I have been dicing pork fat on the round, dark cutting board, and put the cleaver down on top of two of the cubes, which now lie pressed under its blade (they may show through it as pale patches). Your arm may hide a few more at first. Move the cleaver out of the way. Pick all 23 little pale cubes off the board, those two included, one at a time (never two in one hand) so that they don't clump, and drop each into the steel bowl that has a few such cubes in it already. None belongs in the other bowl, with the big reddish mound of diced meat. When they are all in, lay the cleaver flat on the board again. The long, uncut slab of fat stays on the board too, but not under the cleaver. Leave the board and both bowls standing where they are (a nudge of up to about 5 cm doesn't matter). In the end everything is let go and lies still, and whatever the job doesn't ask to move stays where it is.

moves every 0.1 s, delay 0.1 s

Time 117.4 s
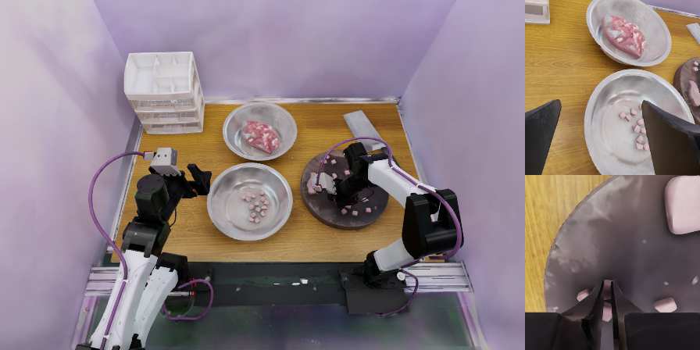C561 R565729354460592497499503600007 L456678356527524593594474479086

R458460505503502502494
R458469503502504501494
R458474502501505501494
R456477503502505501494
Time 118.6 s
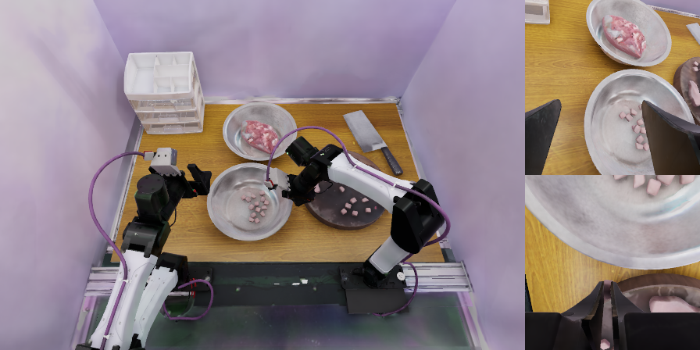C561 R527717349461592492495506600007 L456678356527524593594474479086

R445495514507505504494
R444497514507505504494
R443499514507505504494
R444502513508505505494
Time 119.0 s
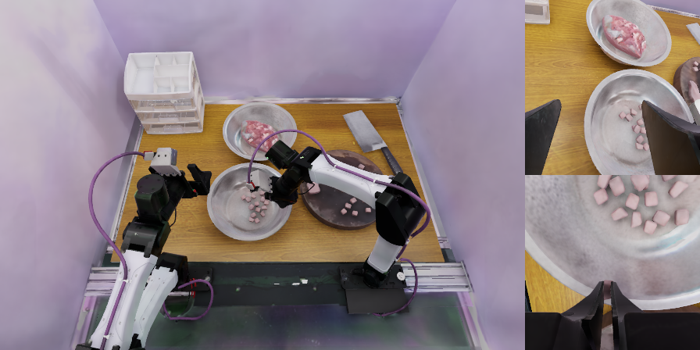C561 R514719348461592492496507600007 L456678356527524593594474479086

R444504513508505505494
R457500513508505505494
R459500514508505506494
R462500515508505506494
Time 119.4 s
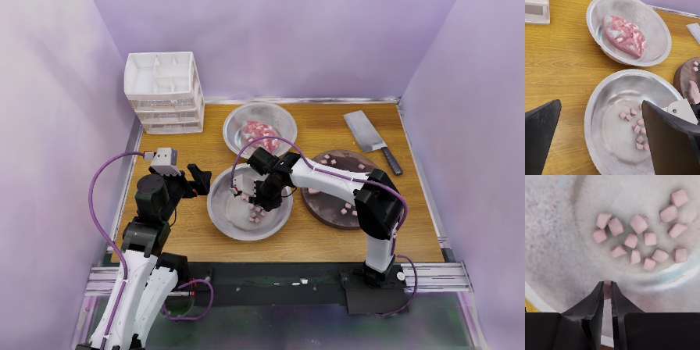C561 R504724347462592492496507600007 L456678356527524593594474479086

R461501514508504506494
R465499513507503506494
R469498512507503506494
R472496513507503506494
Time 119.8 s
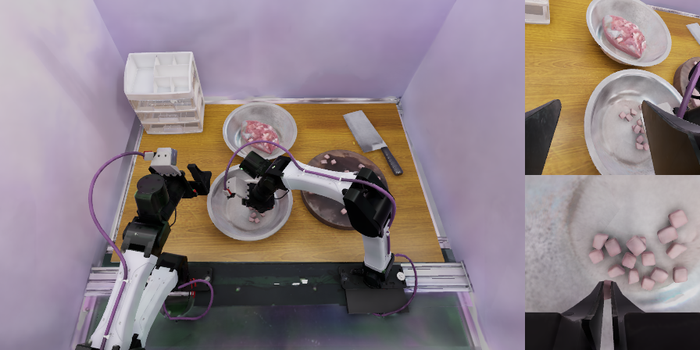C561 R499729348462592493498507600007 L456678356527524593594474479086

R472496514508503506494
R472497512508502506494
R473497512507502506494
R473496512507503506494
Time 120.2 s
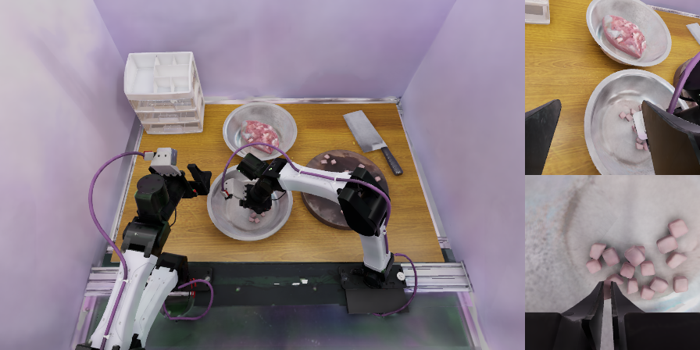C561 R497731348462592493498506600007 L456678356527524593594474479086

R474497512507503506494
R474496511507503506494
R475493511507502506494
R478491511507502506494
